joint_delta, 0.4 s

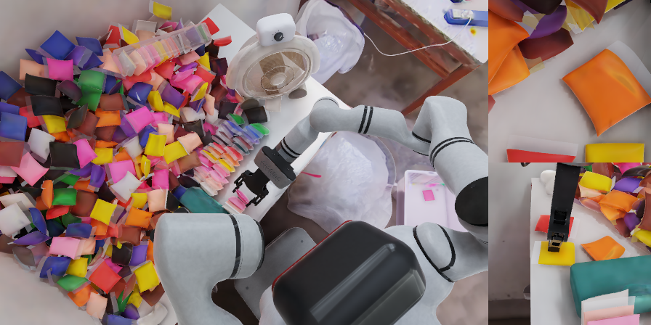R joints 28 94 -122 -82 -89 -59 103, 275 -30 52, -2 70 -71, 99 9 6, 49. L joints -127 -109 59 -102 98 28 -138, 196 133 20, -12 -1 -99, 7 -100 0, 0. Camera 180 42 849, 21 -16 -97, -61 -79 0

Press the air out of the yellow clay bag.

R624509468543470442568479 L513502490507506484500500
